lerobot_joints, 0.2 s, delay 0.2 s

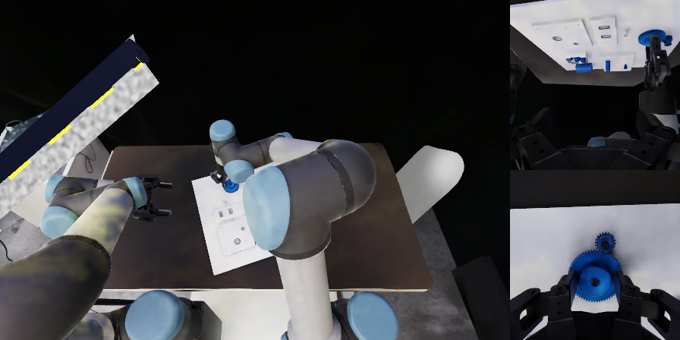R joints -156 -61 103 -132 -90 8, 483 120 37, -1 0 -100, 29 -96 0, 39. L joints -159 -95 135 -106 -152 -64, 320 281 201, 14 -90 -42, 99 16 0, 85. Camera -87 9 934, 57 2 -82, 1 -100 -1
{"right_j1.pos": -155.6, "right_j2.pos": -61.2, "right_j3.pos": 103.4, "right_j4.pos": -131.8, "right_j5.pos": -90.0, "right_j6.pos": 7.7, "right_grip.pos": 46, "left_j1.pos": -159.4, "left_j2.pos": -94.6, "left_j3.pos": 134.9, "left_j4.pos": -106.4, "left_j5.pos": -152.5, "left_j6.pos": -63.7, "left_grip.pos": 100}

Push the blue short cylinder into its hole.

{"right_j1.pos": -155.7, "right_j2.pos": -62.7, "right_j3.pos": 102.8, "right_j4.pos": -129.9, "right_j5.pos": -90.0, "right_j6.pos": 7.7, "right_grip.pos": 46, "left_j1.pos": -159.4, "left_j2.pos": -94.6, "left_j3.pos": 134.9, "left_j4.pos": -106.4, "left_j5.pos": -152.5, "left_j6.pos": -63.7, "left_grip.pos": 100}
